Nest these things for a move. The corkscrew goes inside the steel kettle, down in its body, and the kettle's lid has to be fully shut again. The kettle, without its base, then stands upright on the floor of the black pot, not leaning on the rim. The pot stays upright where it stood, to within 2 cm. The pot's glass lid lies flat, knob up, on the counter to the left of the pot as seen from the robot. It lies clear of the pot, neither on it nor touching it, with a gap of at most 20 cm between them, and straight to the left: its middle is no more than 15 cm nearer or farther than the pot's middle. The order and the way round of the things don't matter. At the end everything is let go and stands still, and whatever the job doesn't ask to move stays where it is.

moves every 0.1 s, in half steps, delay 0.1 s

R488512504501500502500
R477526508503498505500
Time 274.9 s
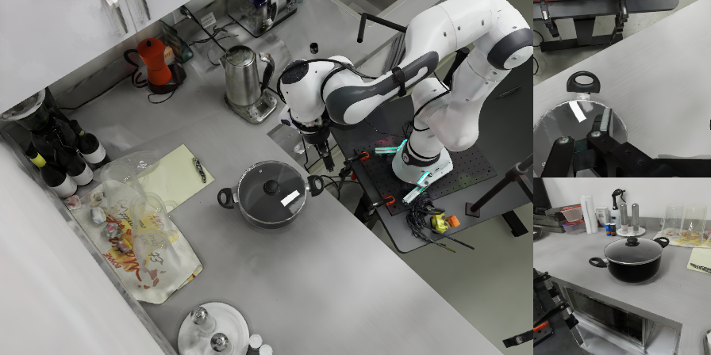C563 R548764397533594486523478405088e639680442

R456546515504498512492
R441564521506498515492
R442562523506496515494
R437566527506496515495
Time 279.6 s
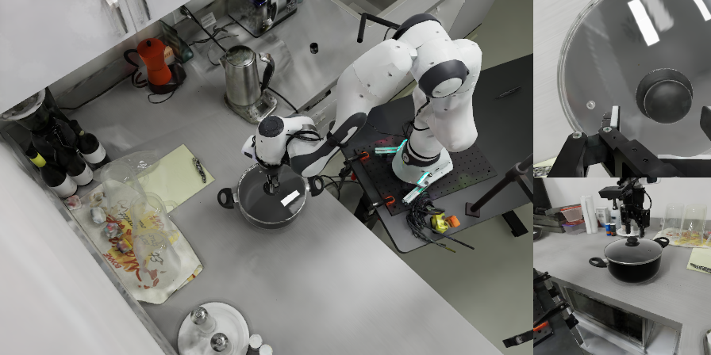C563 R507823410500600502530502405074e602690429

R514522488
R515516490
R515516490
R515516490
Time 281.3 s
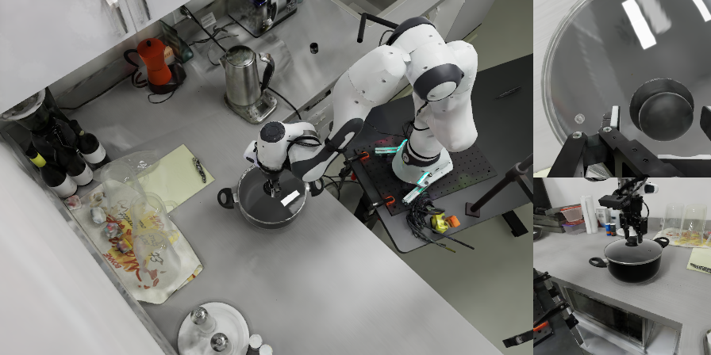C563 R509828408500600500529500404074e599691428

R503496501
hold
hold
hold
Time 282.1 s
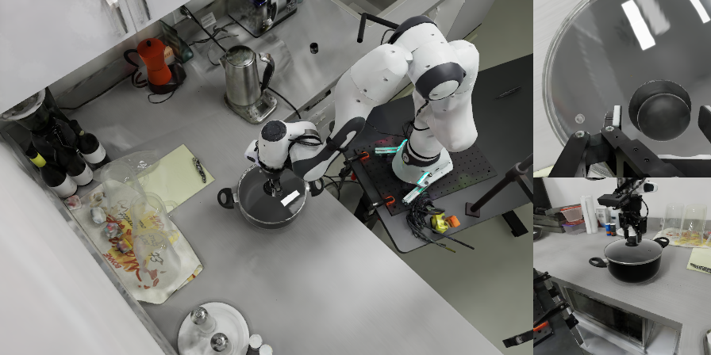C563 R509828408500600500529500404067e600691429

R498500501500500500460
R498500501500500500460
R498502501500500500460
R498502501500500500460
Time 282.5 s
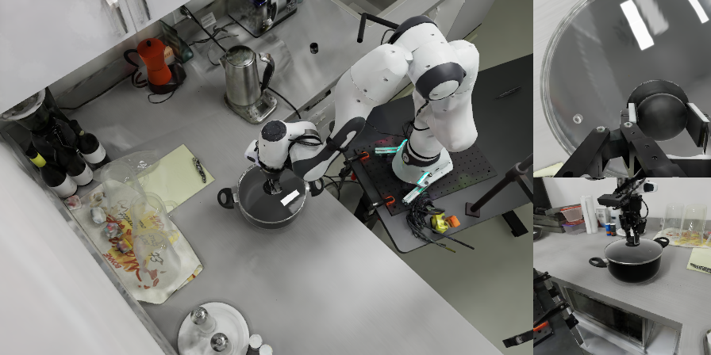C563 R509827408500600500530500404047e600691429

R498502501500500500460
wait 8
R498482501
R498462501
R511432483
R524404464500504500490
R543408440500506500490
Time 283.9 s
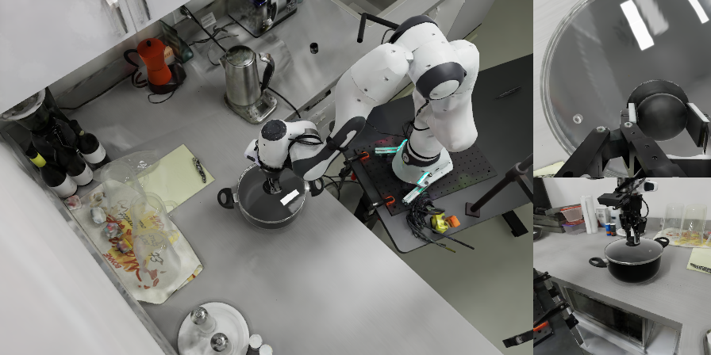C563 R509826408500600500530500405047e601690429

R559424425502512499490
R572448418502514499490
R560466443504512498490
R558474448504512498490
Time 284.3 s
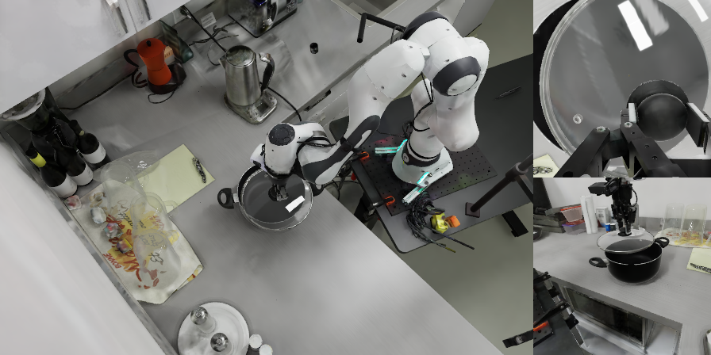C563 R515819397500600498527498404047e608687428

R556474449504512500490
R561474440504514500490
R548472451504512503490
R549470448504512503490
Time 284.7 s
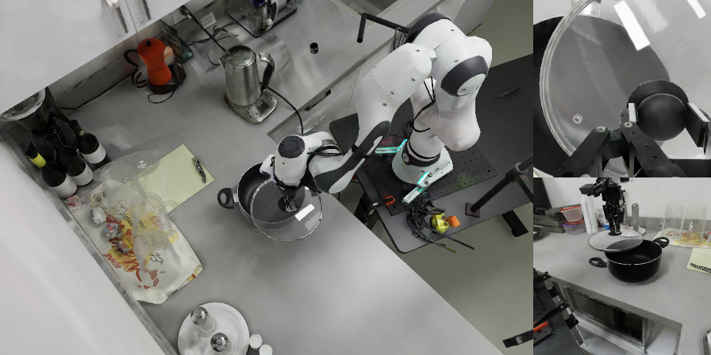C563 R523820388502600498523498403047e610686427

R550470446505512504490
R556470435505514504490
R544472451505510504490
R545472448505510504490
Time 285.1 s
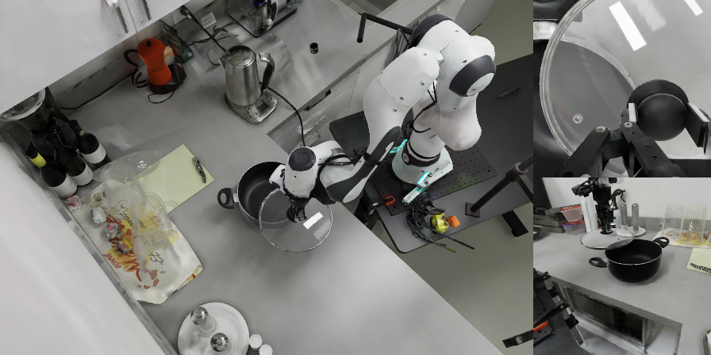C563 R530820379503600498520498402047e613686426

R546472446503512505490
R552474437503514505490
R541474450503512505490
R542476448504512507490
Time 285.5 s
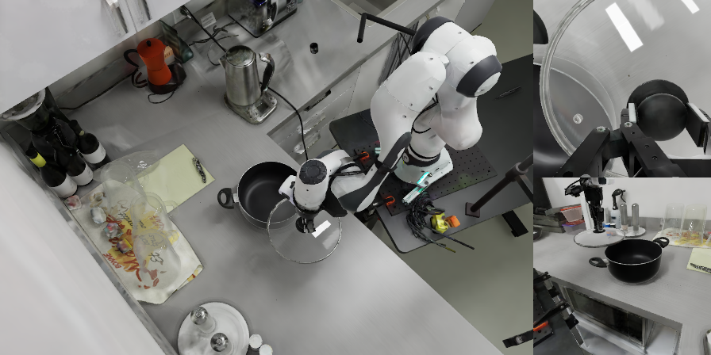C563 R536820371503600499516498401047e614685425

R543480445504512507490
R548482438504514507490
R547504436504512507490
R543526440502512508490
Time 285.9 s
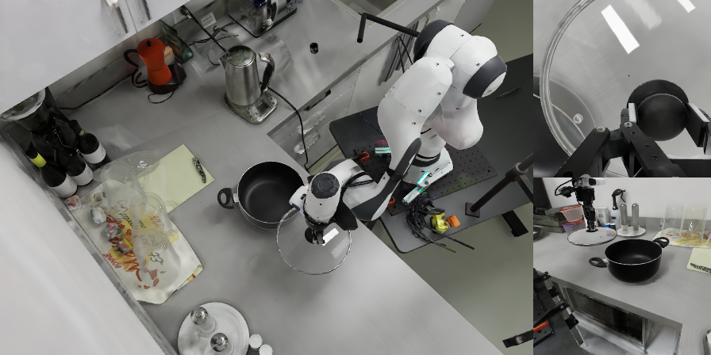C563 R544820361503600499512499401047e616685422

R528532455501510506490
R516552471503508505490
R503566480503506505490
R497548486503506505490
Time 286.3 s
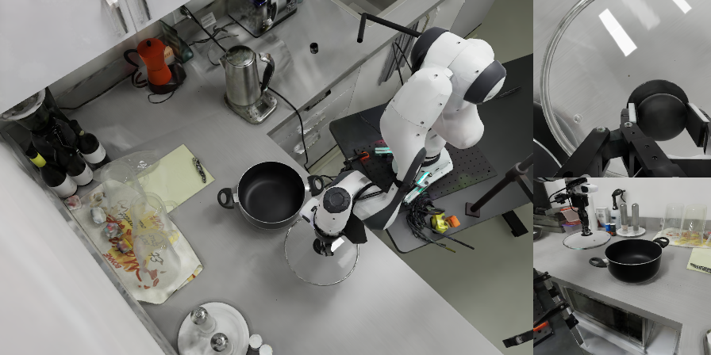C563 R550827355502600499509499400047e614687419

R497556486503504505490
R496558484500504504490
R493542483501504506490
R494542485500504504490
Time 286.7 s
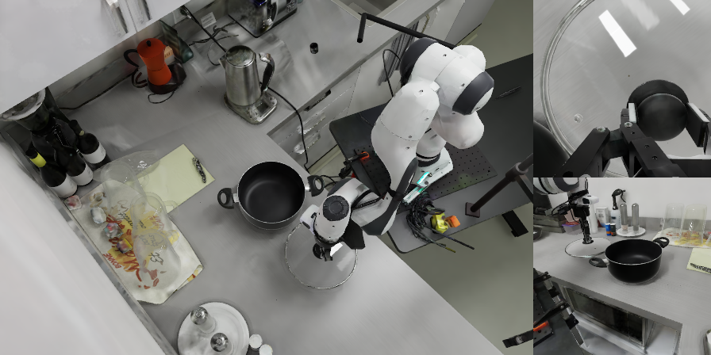C563 R551838355502600499509499400047e608691414

R493538483503504505490
R490534482501504506490
R490528481501504506490
R490522481500504504490
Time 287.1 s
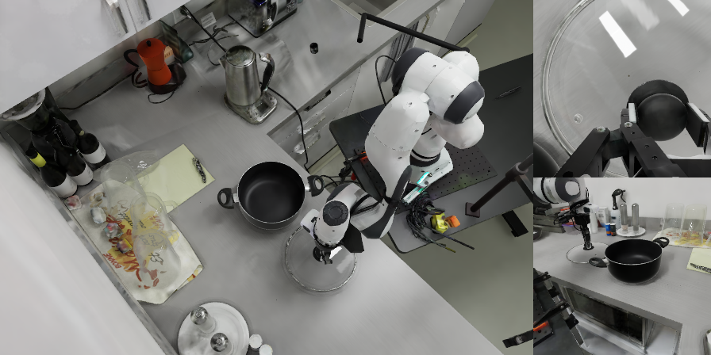C563 R552846355502600500509499400047e604694410

R488516482
R488512482
R486508483503504505490
R489504483503504505490
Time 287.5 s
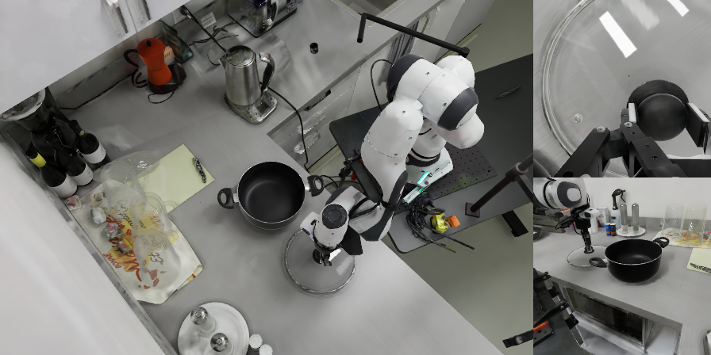C563 R552850354502600499508499400047e601697408

R489502483501502506490
R489504483
R490502485
R491500487
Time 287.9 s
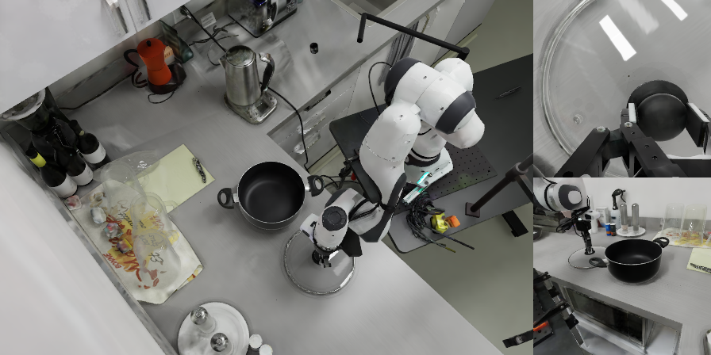C563 R552852354502600500509499400047e600698406

R491500487
R491500487
R491500487
R492500486
R494500489
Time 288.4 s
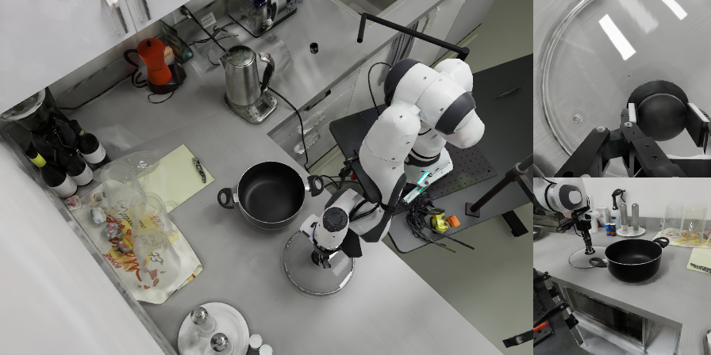C563 R551852353501600500509500400047e600698406

R497500495
hold
hold
hold
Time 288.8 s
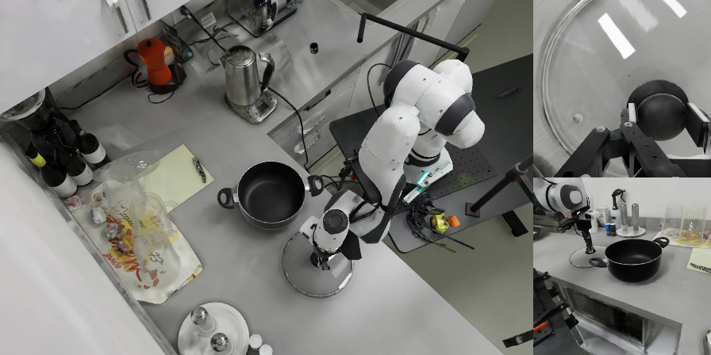C563 R550853352499600500507500400047e600699405

hold
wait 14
R502500504501500497524
R502500504501500497524
R502500504501500497524
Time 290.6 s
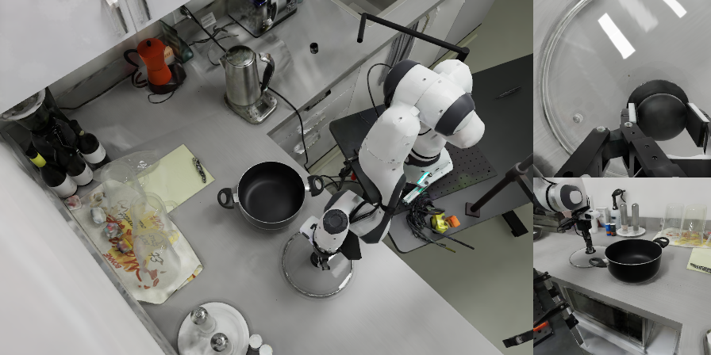C563 R550853352500600500507500400050e600699406

R501498502499500498516
R502498499500500500507
hold
R503498496
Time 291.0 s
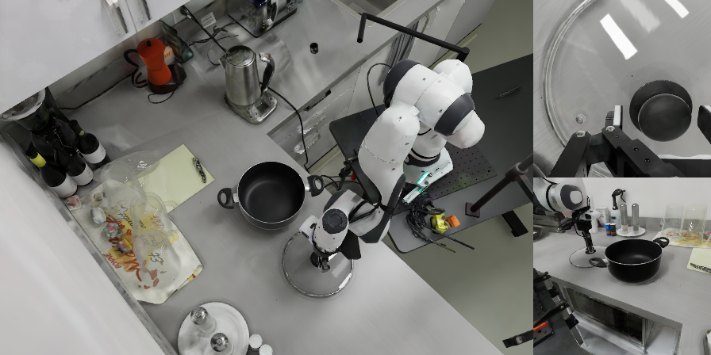C563 R550853353500600500507500400070e600699406

R503498496
R503498496
R503498496
R503498496
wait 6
R498476501
R498456501
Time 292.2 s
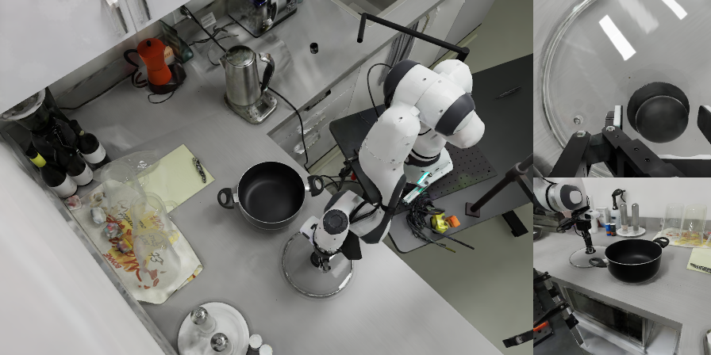C563 R551853352500600500508500400070e600699406

R491420516
R483392532
R474398557498500501500
R469416576497498504500
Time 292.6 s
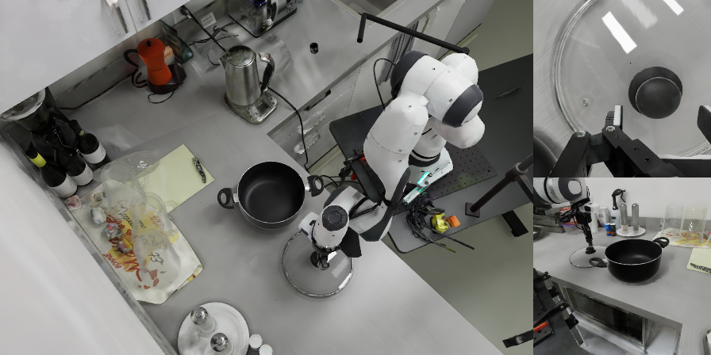C563 R548843353500600501506501400070e604694410

R467438591
R479464575
R479474575
R476476577499498503500
